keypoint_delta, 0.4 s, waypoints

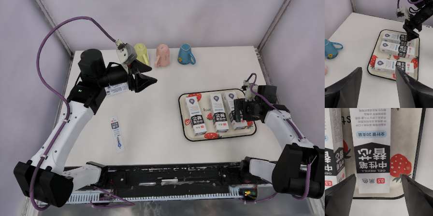R 365 834 384, -6 87 49, 99 0 12, 72. L -46 545 413, 93 10 36, 36 -1 -93, 50. Camera 907, -1 89 46, 100 1 0

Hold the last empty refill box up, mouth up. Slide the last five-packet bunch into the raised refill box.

R499448496494502496503504495 L500499500501502501499501501
